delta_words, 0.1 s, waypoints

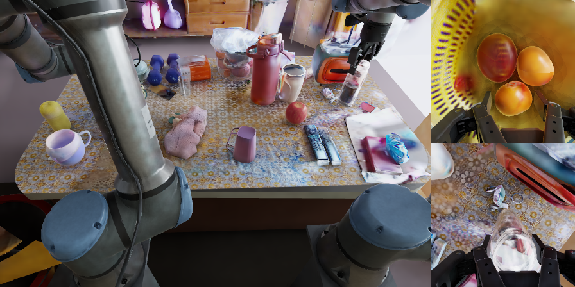R 497 507 827, 0 100 0, 85 0 52, 59. L -374 618 749, 0 100 -1, 88 0 -48, 62. Camera 657, -1 73 68, 100 1 0

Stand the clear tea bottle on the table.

R up 3 near 1 tipaway 0 close 41 L up 3 tipaway 0
